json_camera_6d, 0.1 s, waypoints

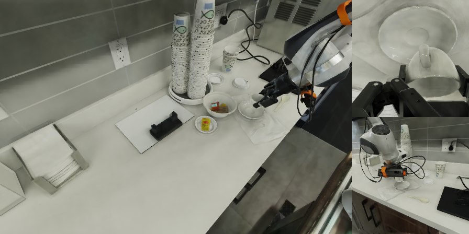R 352 -69 779, -48 42 77, -42 66 -62, 63. Camera 607, 1 -67 -74
{"arm": {"position": [0.352, -0.069, 0.779], "rotation": [0.772, 0.620, 0.142, -0.420, 0.665, -0.618], "gripper": 0.063}}

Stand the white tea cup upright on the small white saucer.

{"arm": {"position": [0.351, -0.071, 0.794], "rotation": [0.744, 0.639, 0.194, -0.411, 0.667, -0.621], "gripper": 0.023}}
